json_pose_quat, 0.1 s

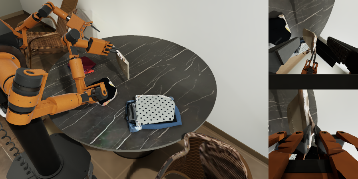R 611 -53 331, 86 -11 -50, 47 -17 86, 9. L 606 140 344, 52 -62 -58, 71 -6 71, 70. Camera -84 -955 1053, 50 54 -68, 73 -68 0
{"right": {"position": [0.611, -0.053, 0.331], "rotation": [0.359, 0.680, 0.534, 0.351], "gripper": 0.009}, "left": {"position": [0.606, 0.140, 0.344], "rotation": [0.457, 0.728, 0.510, 0.040], "gripper": 0.070}}

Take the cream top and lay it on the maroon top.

{"right": {"position": [0.613, -0.039, 0.332], "rotation": [0.351, 0.668, 0.548, 0.360], "gripper": 0.000}, "left": {"gripper": 0.073}}
